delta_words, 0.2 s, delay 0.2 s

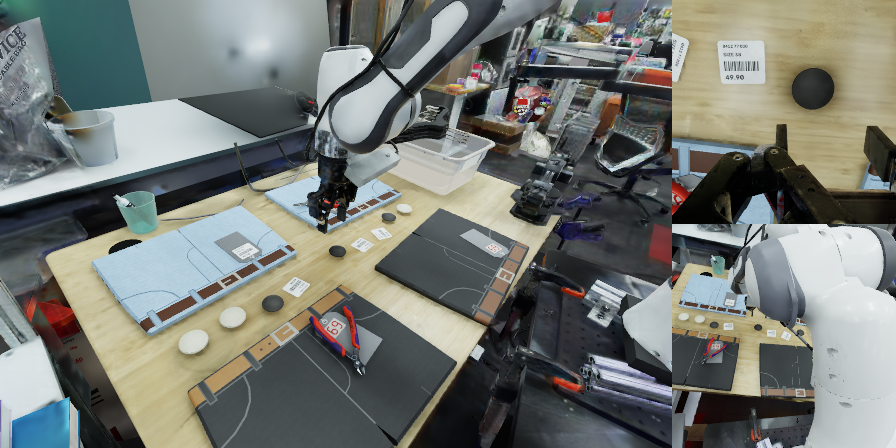R 21 402 598, 1 100 1, -64 1 -77, 59. Camera 481, 4 56 83, 100 -7 0

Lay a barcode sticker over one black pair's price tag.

R right 30 up 5 away 11 tipnear 1 ccw 1 close 1
